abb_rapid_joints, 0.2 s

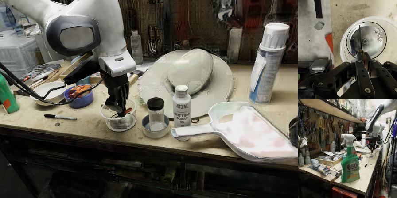R joints -14 17 -28 -121 12 136 40, 438 -377 58, 0 1 -100, 100 0 0, 10. Camera -25 -627 449, 79 27 -56, 27 -96 -8
MoveAbsJ [-13.6,17.3,-27.9,-120.5,12.2,136.4,40.0], vmax, fine, tool0;
g_MoveTo 10.3;

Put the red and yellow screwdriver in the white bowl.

MoveAbsJ [-11.7,10.5,-29.7,-118.8,7.0,129.2,43.2], vmax, fine, tool0;
g_MoveTo 0.0;
